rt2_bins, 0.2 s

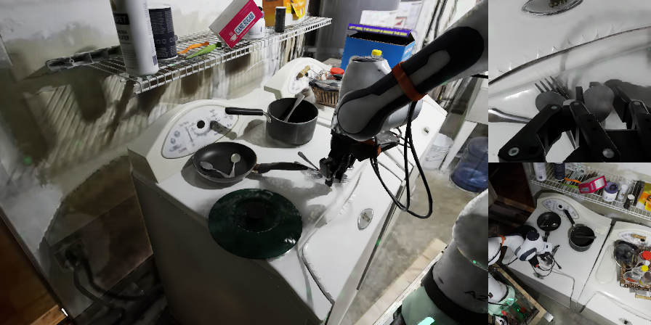R 359 -61 35, 0 0 -100, 7 100 0, 37. Camera 13 533 548, 64 -50 -58, -60 -80 2

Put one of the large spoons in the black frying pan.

0 128 128 128 128 128 128 254
